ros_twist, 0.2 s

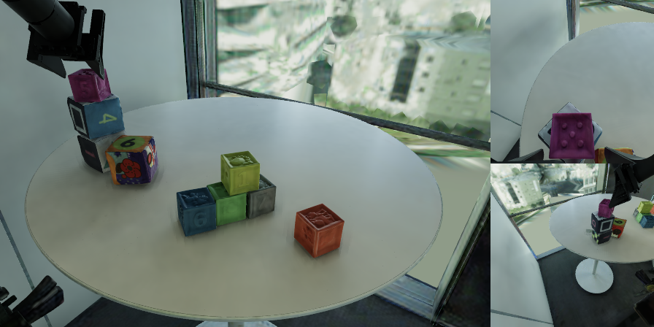R 496 202 214, 66 42 -62, 53 -85 -1, 74. Camera 149 -409 374, 73 48 -49, 56 -83 2

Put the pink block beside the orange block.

twist: {linear: {x: 0.030, y: 0.025, z: -0.051}, angular: {x: -0.01, y: 0.02, z: -0.01}}
gripper: {position: 0.074}
